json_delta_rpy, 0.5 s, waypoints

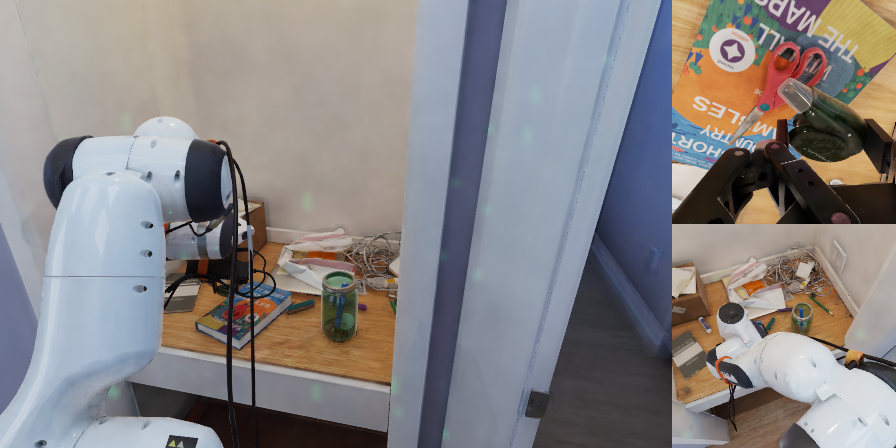R 536 455 105, 17 20 -97, -61 79 5, 57. Camera -78 -345 761, 74 52 -43, 58 -82 0

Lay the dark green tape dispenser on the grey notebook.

{"arm": {"position": {"x": -0.1, "y": 217.4, "z": -38.1}, "rotation": {"roll": 8.2, "pitch": -14.4, "yaw": 37.5}, "grip": 0.19}}
